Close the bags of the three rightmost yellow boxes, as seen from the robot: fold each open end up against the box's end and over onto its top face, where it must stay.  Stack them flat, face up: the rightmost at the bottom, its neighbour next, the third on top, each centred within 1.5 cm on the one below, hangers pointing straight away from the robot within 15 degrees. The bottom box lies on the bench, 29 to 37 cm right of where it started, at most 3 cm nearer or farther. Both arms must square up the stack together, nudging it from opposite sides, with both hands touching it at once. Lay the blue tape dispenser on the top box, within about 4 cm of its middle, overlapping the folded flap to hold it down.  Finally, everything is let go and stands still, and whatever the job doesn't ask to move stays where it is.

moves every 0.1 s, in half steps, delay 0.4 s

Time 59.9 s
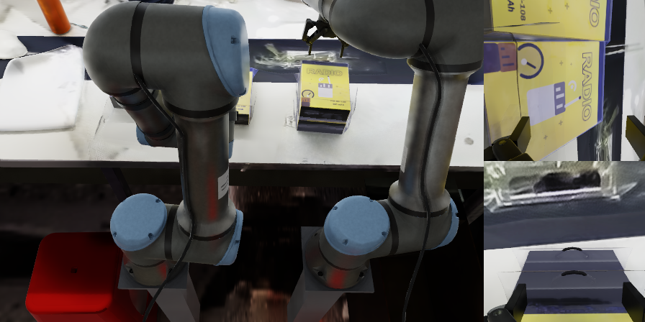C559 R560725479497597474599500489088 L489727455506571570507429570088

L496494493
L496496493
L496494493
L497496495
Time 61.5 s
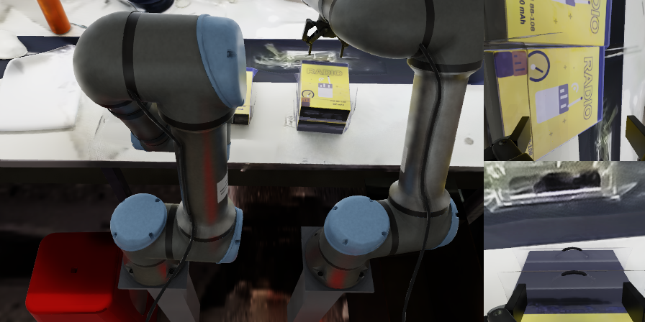C559 R560725479497597474599500489088 L487725451506571570507429570088

hold
hold
hold
R460506515
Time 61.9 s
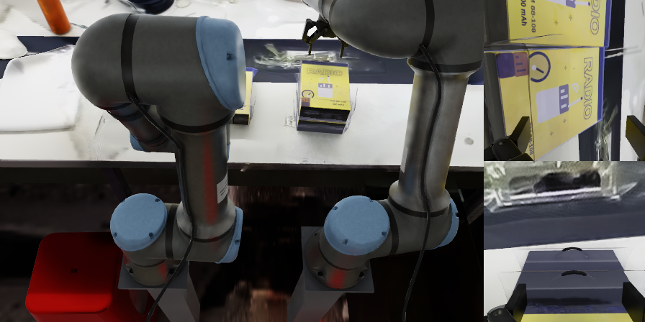C559 R560725479497597474599500489088 L487724450506571570507429570088

R362520544502498499500
R233540568
R288534547
R261540527498498501500
R256542505498496501500
R283538501
R376526491
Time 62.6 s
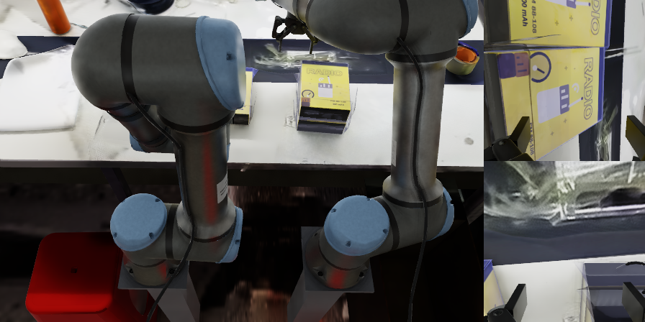C559 R532729487498597475599500490088 L487724450506571570507429570088

R458510494
R466508496
hold
hold
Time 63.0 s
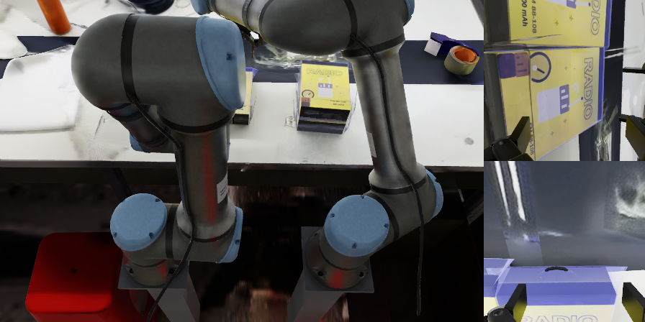C559 R495735489497597474600500491088 L487724450506571571507429570088

hold
R499506498 L500506491488500500500
R499510498 L497512483479500500500
R499514498 L498518480476500502500
R499516498 L498522485479500503500
R500516496 L499524487481500503500
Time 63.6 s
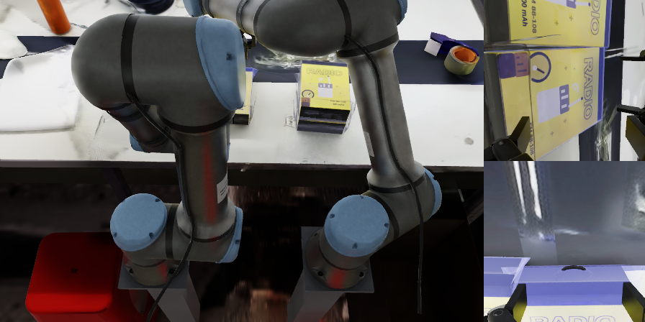C559 R490736489498597474600500491088 L487724450506571570507430571088

R500516496 L499524489483500503500
R500516496 L501526493487500501500
R498516497 L501528497488500500500
R498518497 L500530500491500500500
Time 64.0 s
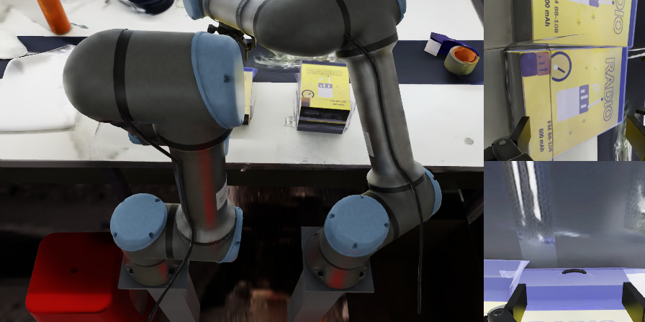C559 R490738489497597475600500491088 L486728446505580559507440580088

R497518495 L500534500489500501500
R499524494 L499532503494500501500
R499528489 L501532506
R498526488 L500526509
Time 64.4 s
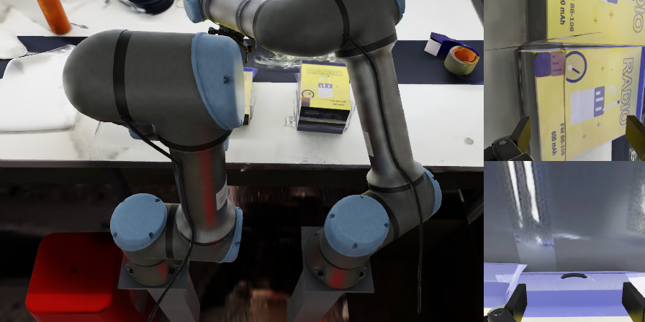C559 R490740488497597475600500491088 L486732445505585553508447584088

R497520486 L500524509
R498512488 L501514511
R499506489 L500510509
R498500492 L501504506
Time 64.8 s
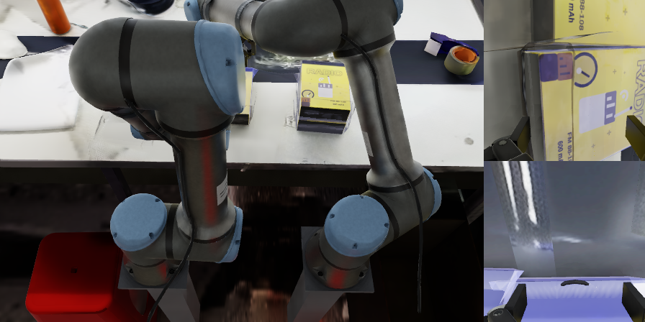C559 R490744487497597475600500491088 L486737446505586550508449586088

R498498492 L500506504
R497496495 L500502504
R497494495 L500500504
R501484493 L504488503
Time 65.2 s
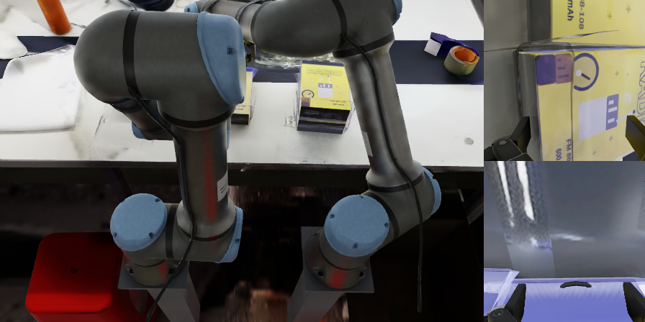C559 R490746485498597474600500491088 L486738448505586550508449586088

R505476493 L508476502
R512470493 L517468502
R518474495 L523470504
R522476495 L524472503
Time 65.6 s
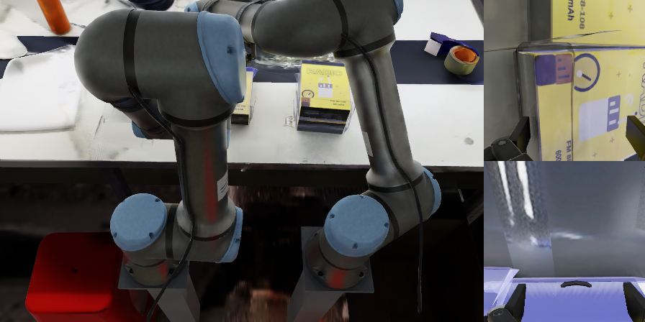C559 R490745485498597475600500491088 L486739448505587549508450586088

R521478493 L524472503
R521476493 L523472501
R521476493 L524472503
R521476493 L524472503
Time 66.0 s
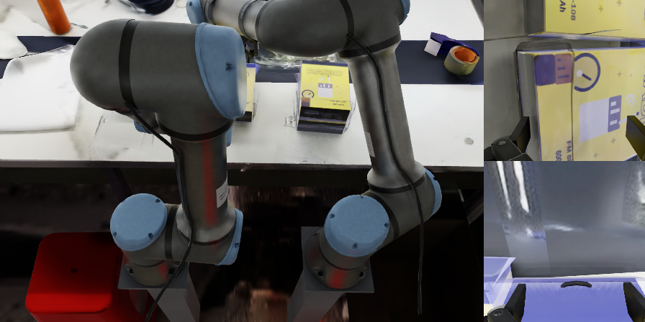C559 R492741485498597475600500491088 L489735447504587549508451587088

R524476494 L524472503
R521476493 L523472501
R523476492 L523472501
R521476493 L523472501
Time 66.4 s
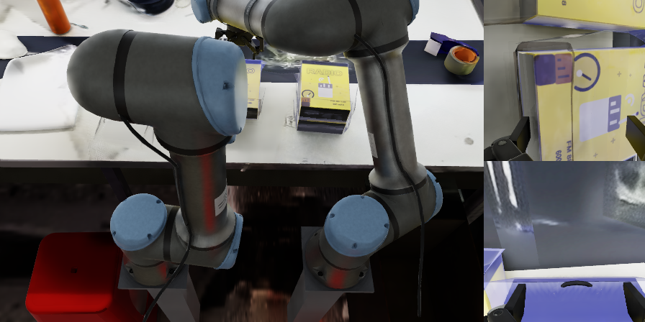C559 R497736484498597475600500491088 L493730447504587549508451587088

R515484494 L517480502
R506494494 L509490504
R500500496 L502496503
L500496504
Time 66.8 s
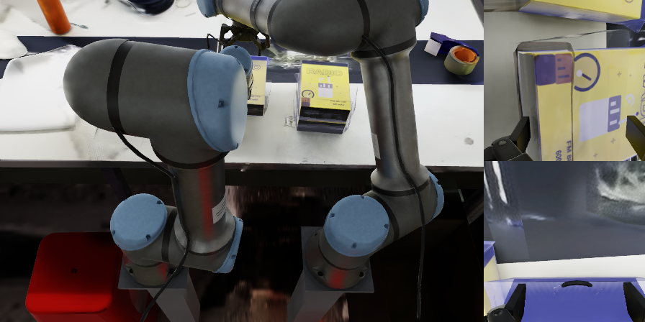C559 R501732484498597475600500491088 L497726446504587549508450587088

L500496504
L500496504
L500496504
L500496504
L500496504
L500496504
L500496504
L500496504
L500496504
R507490496 L509488504
R516482496 L518480504
R524478494 L524474503
R522478495 L523472501504500500500
R523478492 L523472501
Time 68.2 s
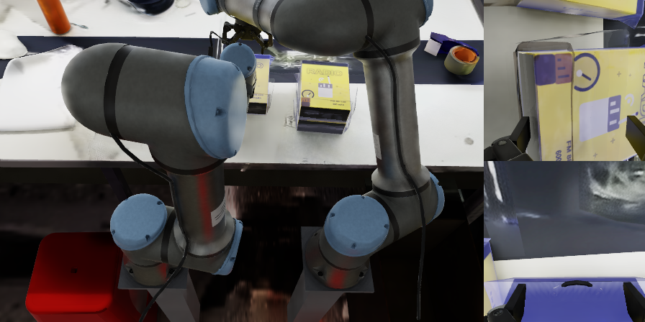C559 R502731484498597475600500491088 L499725446504587549508450587088

R523478492 L523472501
R524478494 L524474503
R524478494 L523474501504500500500
R524478494 L523474501
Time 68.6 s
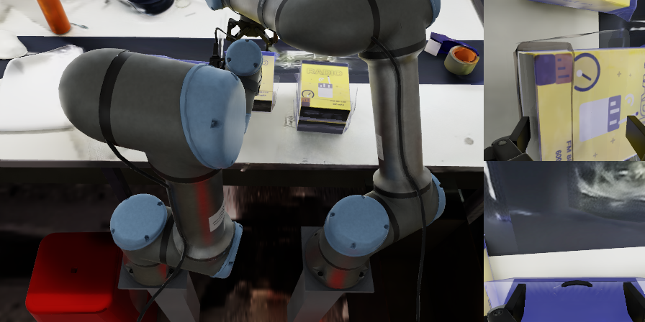C559 R506727483498597475600500491088 L503721446505586550508450586088

R521478493 L523472501
R522478495 L524472503
R524478494 L523472501504500500500
R524476494 L523472501
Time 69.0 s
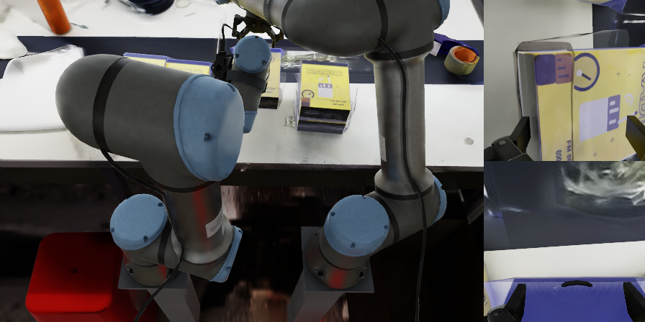C559 R510723483497597475600500491088 L507717445505586551508449585088

R524476494 L523472501
R522478495 L522474502
R524478494 L523474501503500498500
R524478494 L523474501
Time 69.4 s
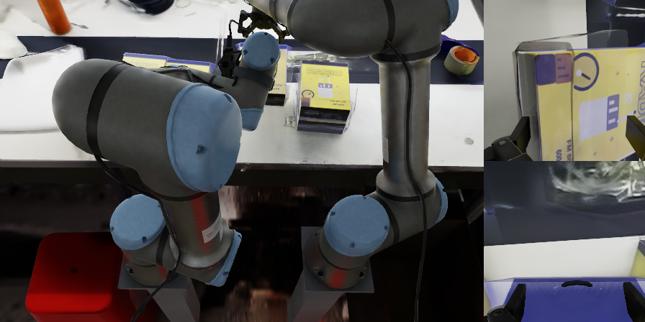C559 R514719482498597475600500491088 L511713445505585552508448585088

R524478494 L523474501
R526482493 L526476502503500501500
R528484493499502498500 L528480501504500500500
R530488492 L530482500
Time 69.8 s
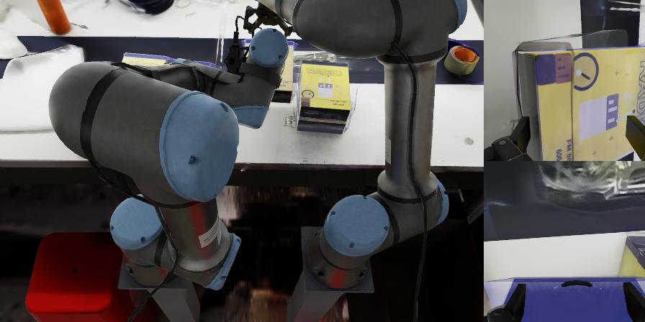C559 R518716482497597475600500491088 L515709444505585553508447584088

R530494492 L530492500
R530496492 L532498500
R532500491 L532504500
R532498491 L532504500
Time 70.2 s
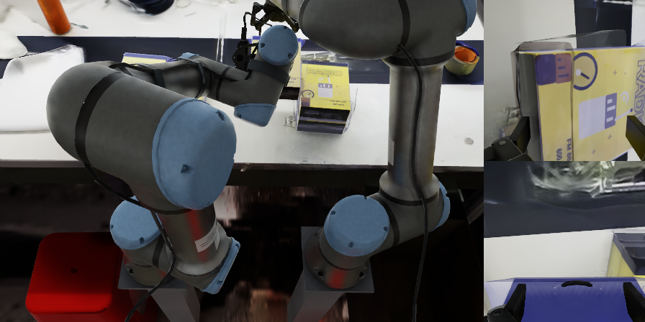C559 R523712481498597475600500491088 L520705444506583555508445583088

R532500491 L532502500
R530500492 L532502500
R530500492 L531502499
R532500491 L532502500
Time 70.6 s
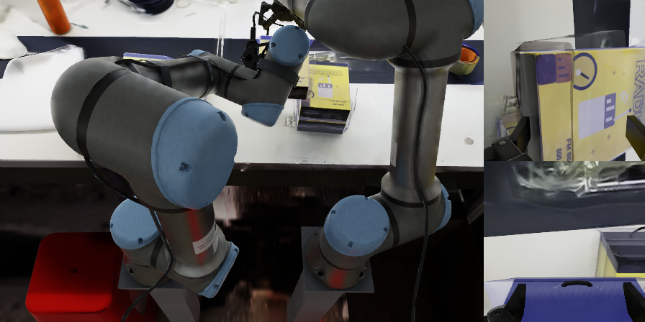C559 R529712481498597475600500490088 L525704443506583555508445583088

R532500491 L532502500
R532500491 L532502500
R532500491 L532502500
R532500491 L530502500
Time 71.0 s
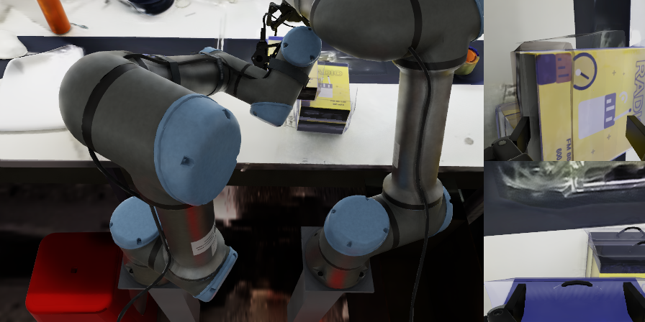C559 R535712480498597475600500490088 L531704442506583555508444583088

R532500491 L530504501501500502500
R532500491 L530502500
R532500491498502501500 L532504500
R532500491 L531502499
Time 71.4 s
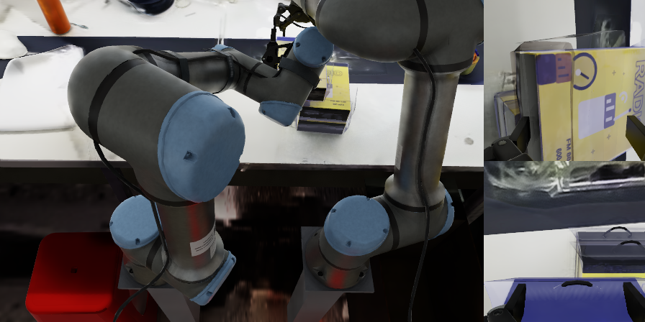C559 R540712479498597475600500490088 L537704442506583555508445583088

R532500491 L532504500
R530500492 L532502500
R532500491 L532504500
R532500491 L532504500
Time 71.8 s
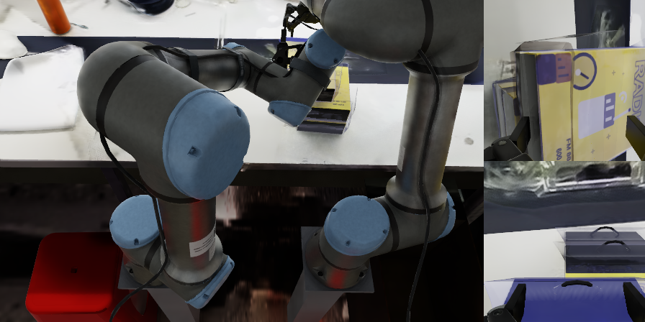C559 R546712479498597475599500490088 L542704441506583555509444583088

R532500491 L531504499
R530504492 L530506500500502500500
R530508492 L530510500
R529510491 L530514500
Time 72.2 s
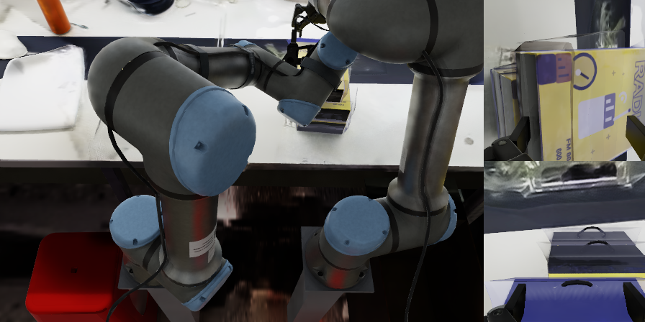C559 R552712478497597475599500489088 L548704441506583555509444583088

R521516493 L523514501
R513522495 L513514502
R507520496 L506510503
R504522495 L505510504
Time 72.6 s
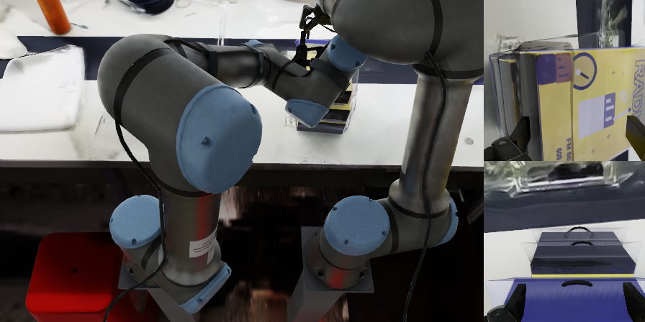C559 R557712477497597474599500489088 L553705440507583555509444583088

R502524495 L502512503
R500524496 L500512504
R501516497 L500508500
R500506500 L499506498
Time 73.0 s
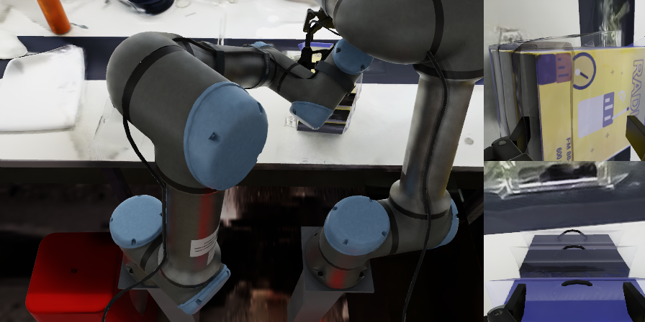C559 R560715477497597475599500489088 L556706440507583555509444583088

R501500506 L498502492
R501494513 L497496486
R502484515 L498484485
R501474511 L499474489
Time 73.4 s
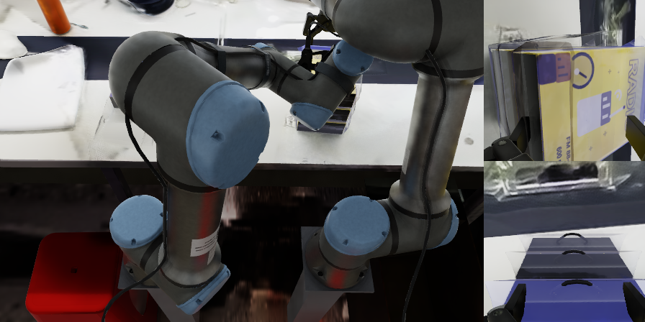C559 R560718477497597475599500489088 L556707440507583555509444582088

R501468506 L501468493
R501470506 L501468493
R502480503 L502478495
R501490502 L501490497
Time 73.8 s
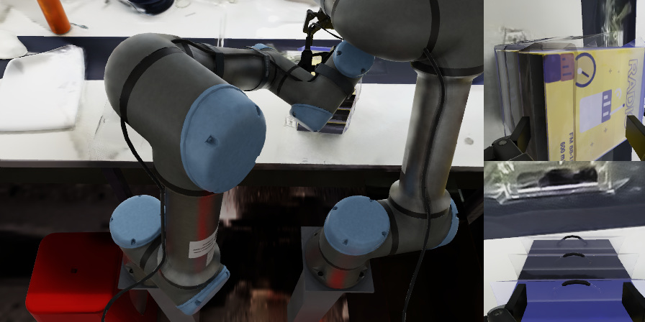C559 R560716479497597474599500489088 L555706438506583555509444583088

hold
hold
hold
R510494497498510501487 L500500500
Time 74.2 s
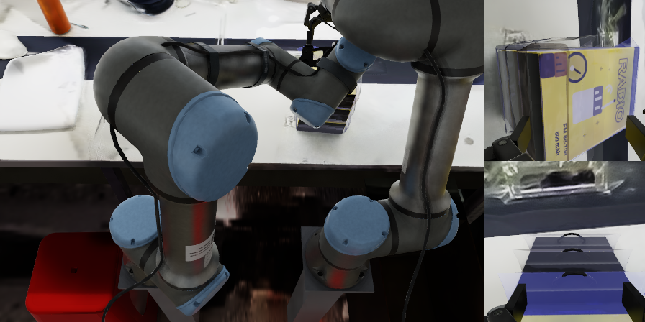C559 R560712480497596474599500489088 L555701436506583555509444583088

R518488492497522504487 L498500501
R525484491496528505487 L497500502499500498500
R525484491497526506485 L492502502495502496500
R525484491496526505487 L489504501492502493500
R525486491496526505487 L488504502492502493500
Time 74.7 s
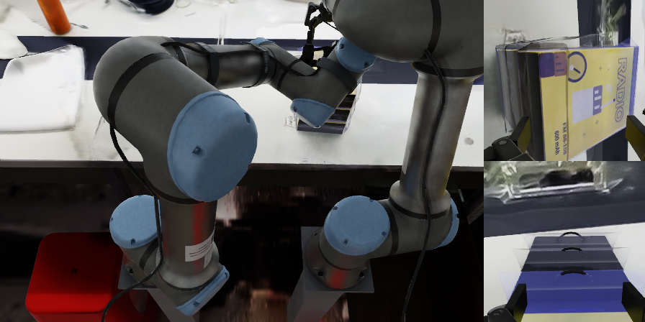C559 R561712480496596473599500486081 L555701436506583555509444583088

R525484491496528505486 L483504503488502491500
R525484491497528506486 L478506501485504490500
R525484491497526506487 L476506502484506488500
R525484491496526505485 L473506501483506486500
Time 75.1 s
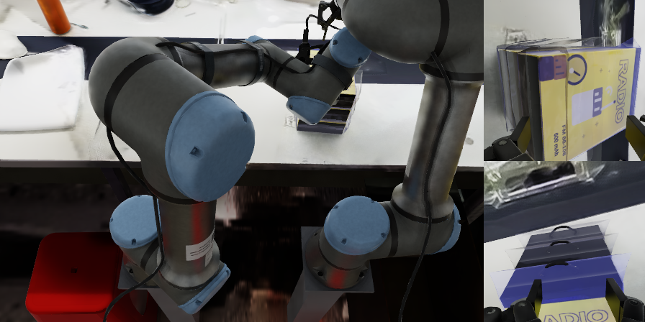C559 R566709478488595472595503469062 L554701437509584553508447584088

R526484493496526505487 L470506503480506484500
R526484493496528505487 L470506503479506482500
R522492490497526506491 L470506503480506484500
R520502487496528505494 L470506503480506484500
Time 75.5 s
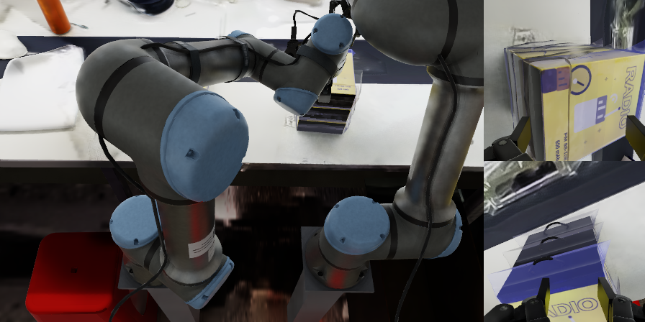C559 R570706476480594473589505454048 L551702437516588545507453588088

R516508484496528505494 L470506503480506484500
R518510483496530505494 L472508504477506483500
R520512482497532506494 L471512502475506480500
R517512486497528506494 L477510504479506482500
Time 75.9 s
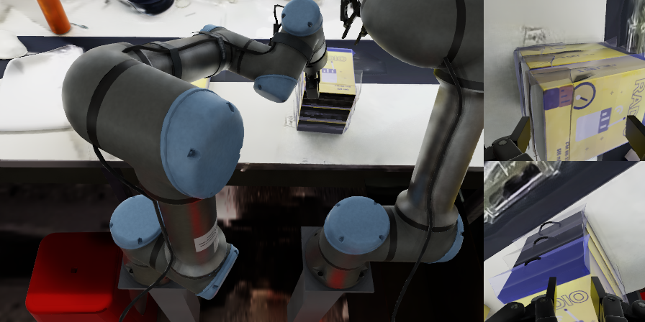C559 R574704474473593474579506439031 L545702438528590533506464593088

R515512485496528505494 L479510503479506482495
R516512484496530505494 L479512503477508483495
R516510484496528505494 L480512504480506484495
R517510486497526506494 L482516505479506482500
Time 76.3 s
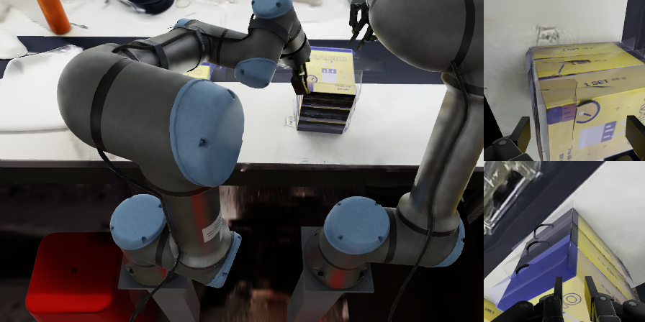C559 R578706471465591478566507425022 L540704439539590518507477597088

R518510483495528507494 L481518503476506481500
R516512484496528505494 L480518504477506483500
R511514487496526505500 L489522509485504490482
R505520488497524504500 L494528515494502497482
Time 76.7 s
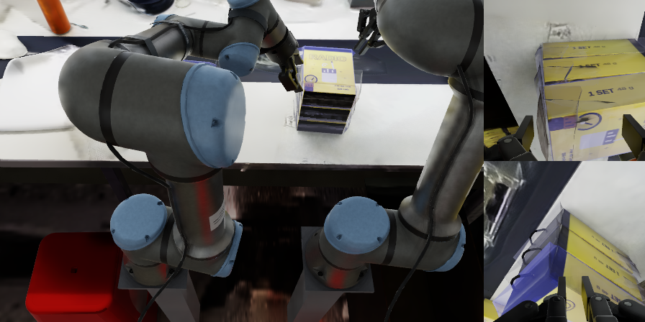C559 R581708468459589482552507415017 L537705439549587505509489599082

R506522485496524505500 L497530515496500497483
R503524485496524505495 L497530515499500498486
R501524486496524505495 L500532516499500498486
R499526487497524506495 L499536514498500501487
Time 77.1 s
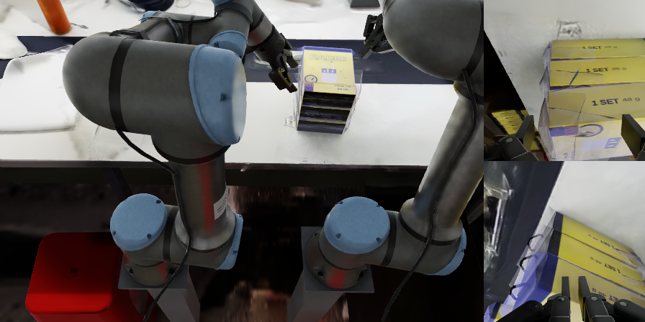C559 R583710466453587487537506407011 L534707440556582494512499599073

R499526487496524505500 L501536513498500501492
R499528487496524505500 L501536513498500501493
R498528485497524504500 L502536512498500501493
R498526485497524504490 L501534511498500501493
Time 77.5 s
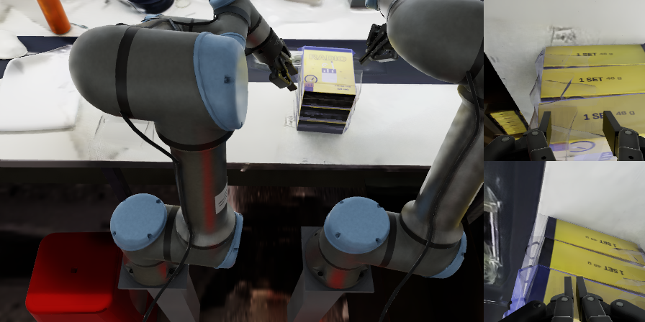C559 R584715463449586492522505403006 L534712443557582494512499599051

R498526485496524505495 L501534511500500500493
R499526487496524505495 L501536511499500498493
R499528487497520504500 L503538510499500498492
R498528485497516504500 L503538510497500499492
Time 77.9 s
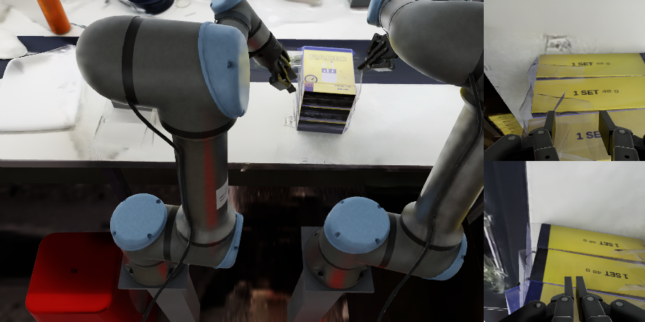C559 R583720461446584499507503400005 L534717445557582494512500599043

R497526486497514504500 L502536508498500501493
R495526487499508503500 L502536508498500501492
R493530488 L501536511498500501493
R493530488 L501538511497500499494
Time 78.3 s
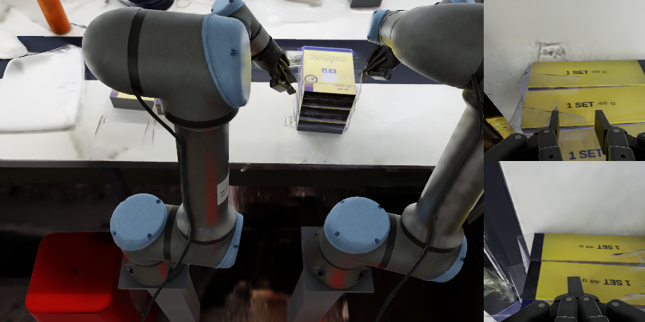C559 R583725458444583504493501400000 L534722448557582494512499599032

R492530486 L501536511498500501493
R491530484 L503536510500500500493
R492530486 L503536510500500500493
R490530487 L503534510497500499493
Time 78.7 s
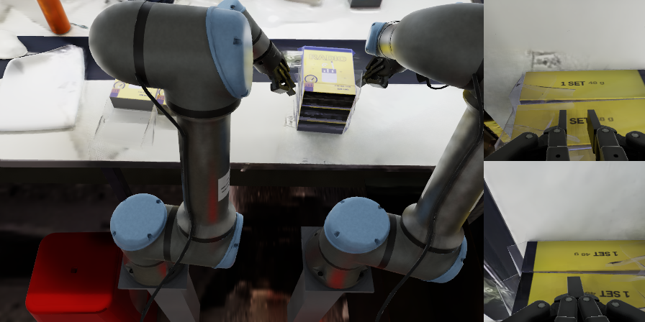C559 R582729456443582507489501401000 L535728449557582494512500599021

R491526489 L501532506497500499493
R491524489 L502530508498500501493
R494522490 L501528506
R495520491 L500528504498500501492
